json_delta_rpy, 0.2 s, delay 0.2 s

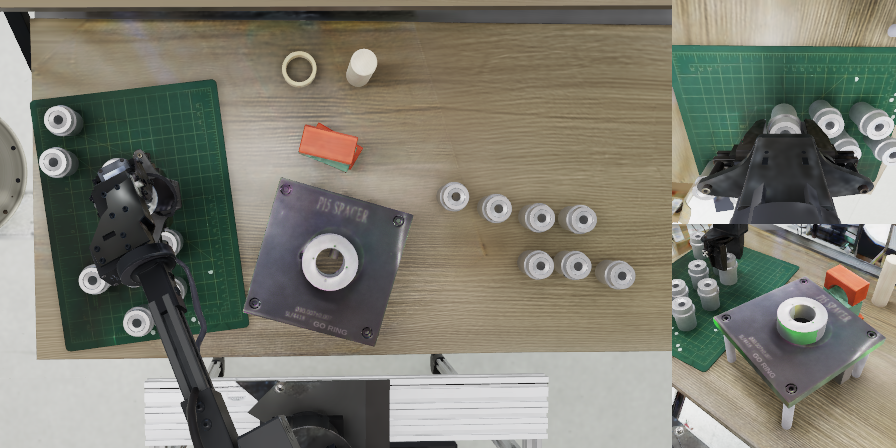R 302 160 73, -4 -2 -100, -99 -12 4, 32. Camera 311 2 866, -5 -5 -100, -1 -100 5

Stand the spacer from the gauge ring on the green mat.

{"arm": {"position": {"x": 2.8, "y": 1.0, "z": -4.6}, "grip": 0.00}}
